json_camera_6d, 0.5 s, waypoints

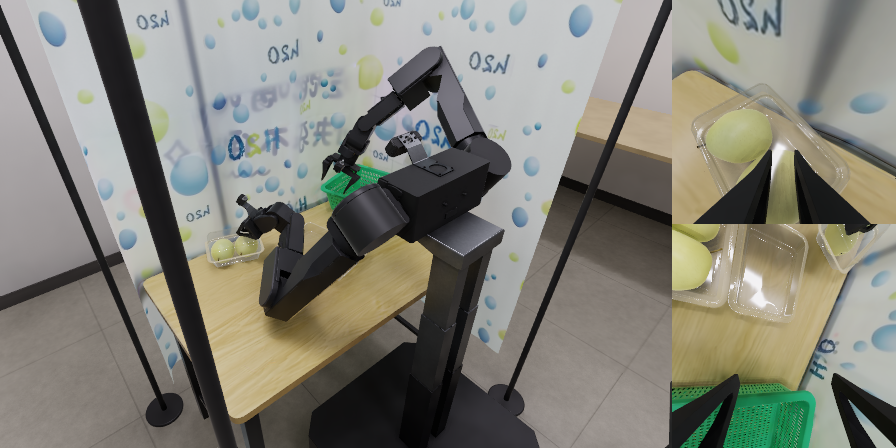R -6 -138 1388, -45 79 41, -85 -52 8, 85. L -311 23 1330, -78 30 55, 33 -55 77, 20. Camera 864, 0 -83 -56
{"right": {"position": [-0.006, -0.138, 1.388], "rotation": [-0.280, 0.315, -0.907, -0.848, -0.523, 0.080], "gripper": 0.085}, "left": {"position": [-0.311, 0.023, 1.330], "rotation": [-0.536, -0.780, -0.323, 0.333, -0.548, 0.768], "gripper": 0.020}}

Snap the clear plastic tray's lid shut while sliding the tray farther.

{"right": {"position": [-0.006, -0.138, 1.389], "rotation": [-0.280, 0.315, -0.907, -0.848, -0.524, 0.080], "gripper": 0.084}, "left": {"position": [-0.296, -0.011, 1.310], "rotation": [-0.523, -0.820, -0.232, 0.469, -0.504, 0.725], "gripper": 0.027}}
